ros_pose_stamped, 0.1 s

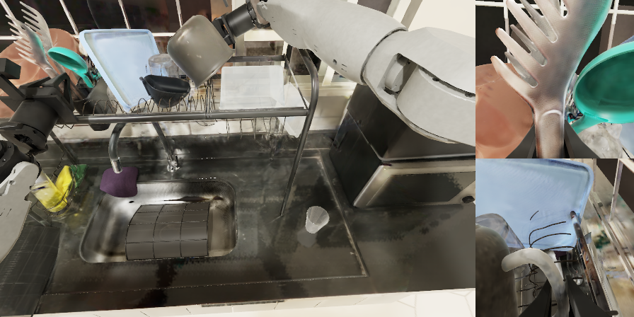R 804 147 519, -3 88 -47, 97 -9 -23, 12. L 607 422 529, 99 -1 16, -1 -100 3, 20. Base. Head 0 49. Camera 158 59 786, 66 -1 -75, -1 -100 0
right_pose: {position: {x: 0.8041, y: 0.1471, z: 0.5193}, orientation: {x: -0.671, y: -0.533, z: -0.307, w: 0.415}}
right_gripper: {position: 0.0123}
left_pose: {position: {x: 0.6073, y: 0.4225, z: 0.5293}, orientation: {x: 0.649, y: 0.007, z: 0.760, w: 0.014}}
left_gripper: {position: 0.0205}
base: {forward: 0.0000, left: 0.0000, turn_left: 0.000}
head: {pan: 0.000, tilt: 0.851}

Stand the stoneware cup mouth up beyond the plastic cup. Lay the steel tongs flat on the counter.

right_pose: {position: {x: 0.8041, y: 0.1469, z: 0.5244}, orientation: {x: -0.671, y: -0.533, z: -0.308, w: 0.414}}
right_gripper: {position: 0.0000}
left_pose: {position: {x: 0.6074, y: 0.4229, z: 0.5300}, orientation: {x: 0.651, y: 0.011, z: 0.759, w: 0.019}}
left_gripper: {position: 0.0000}
base: {forward: -0.0001, left: 0.0000, turn_left: -0.001}
